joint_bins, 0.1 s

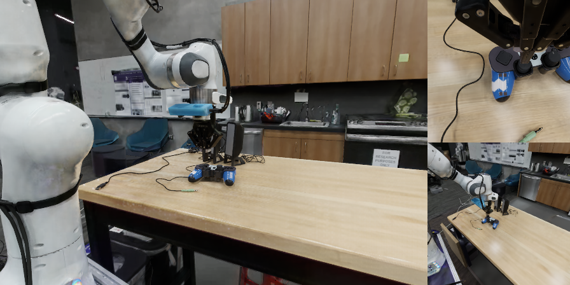R joints -1 -8 0 -140 1 133 -2, 466 -13 83, -1 0 -100, 0 -100 0, 0. Camera -164 -472 286, 81 55 -20, 55 -83 -3

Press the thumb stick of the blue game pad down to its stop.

128 128 128 128 128 128 128 0
